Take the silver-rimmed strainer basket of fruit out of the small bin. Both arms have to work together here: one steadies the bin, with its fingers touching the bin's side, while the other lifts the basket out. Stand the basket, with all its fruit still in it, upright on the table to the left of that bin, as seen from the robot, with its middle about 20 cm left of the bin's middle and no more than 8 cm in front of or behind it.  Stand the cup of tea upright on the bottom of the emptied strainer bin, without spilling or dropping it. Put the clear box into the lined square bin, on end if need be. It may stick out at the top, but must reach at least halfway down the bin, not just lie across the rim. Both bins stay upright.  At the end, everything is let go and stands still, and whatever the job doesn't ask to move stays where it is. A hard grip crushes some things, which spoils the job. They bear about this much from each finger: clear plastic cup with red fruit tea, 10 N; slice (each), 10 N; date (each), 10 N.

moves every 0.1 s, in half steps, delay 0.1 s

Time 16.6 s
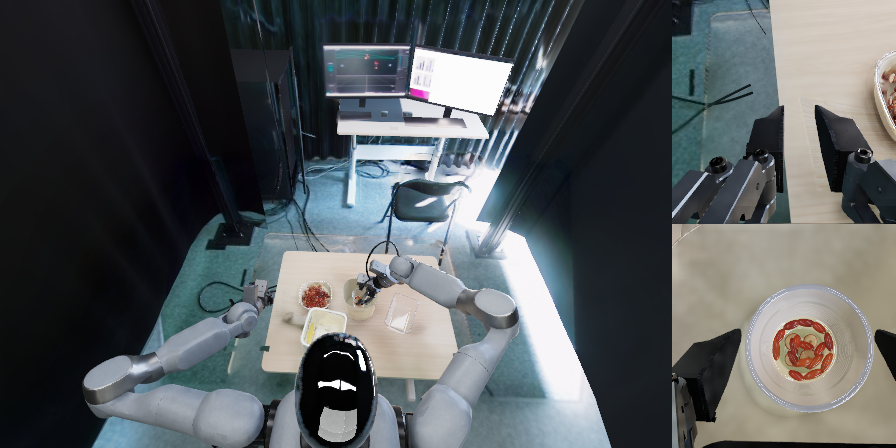C546 R524795418452587510520500598082e612696344 L431783416510566574599501486022e361709301

R500434500
R500408500
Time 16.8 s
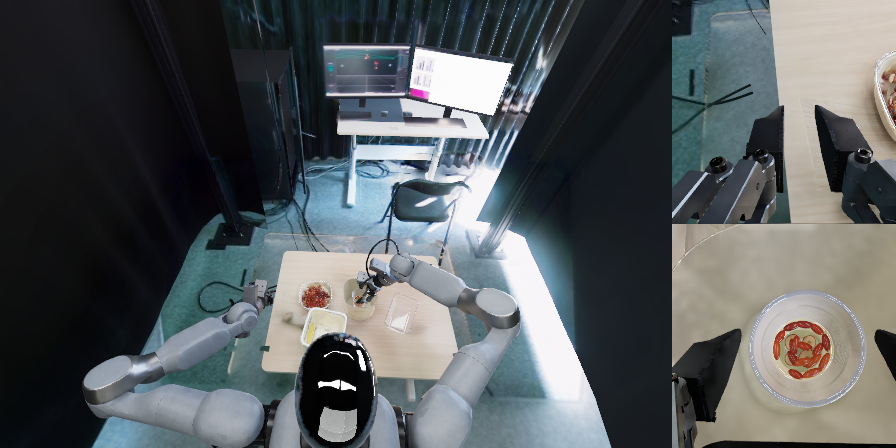C546 R524791417452587510520500598082e613694343 L431783416510566574599501486022e361709301

R521416505500502498500
R543442505495504495500
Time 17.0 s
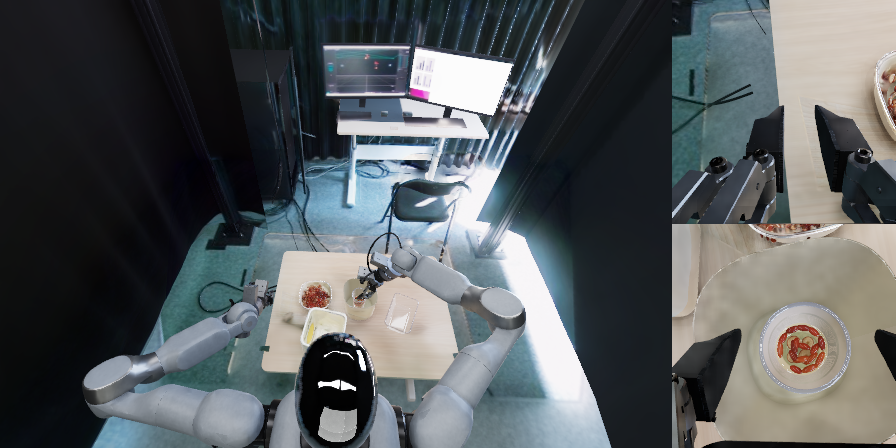C546 R525782417452587510521500598082e614690342 L431783416510566574599501486022e361709301

R586474507490508487500
R616490512488510483500
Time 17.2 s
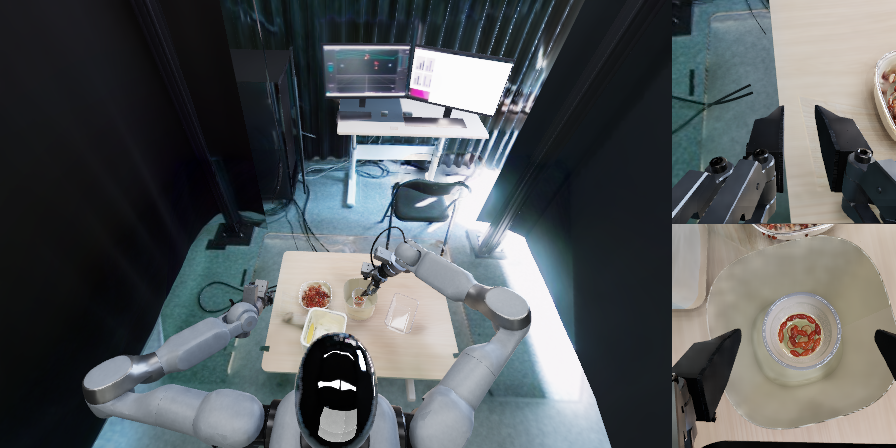C546 R530777417455589508522502598082e614687340 L431783416510566574599501486022e361709301

R633498514486514482500
R633498516486514482500e497470492
